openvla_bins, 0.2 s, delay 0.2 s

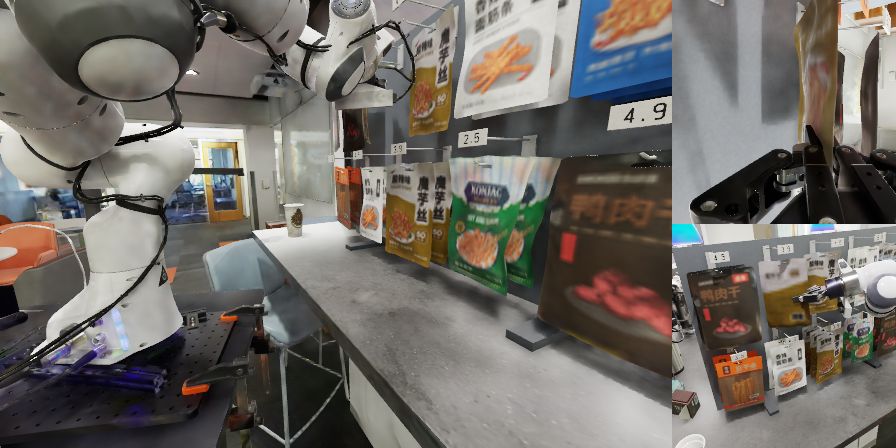R 83 -363 802, 17 5 98, -99 0 17, 7. Camera 291, -3 -98 -19

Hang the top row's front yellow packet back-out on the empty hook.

127 128 127 128 127 128 137
